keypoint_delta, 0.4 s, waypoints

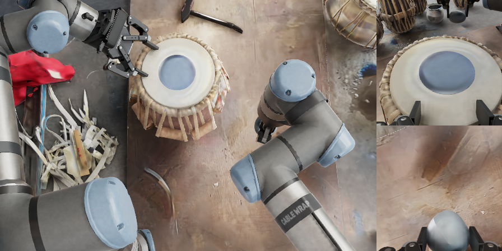R 185 1097 297, 0 100 1, -34 0 -94, 54. L -92 1068 446, 75 62 -24, -34 6 -94, 70. Camera 1368, 0 97 26, 100 0 0

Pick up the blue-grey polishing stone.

R395415569489499468516501544 L500500500498500496501500504
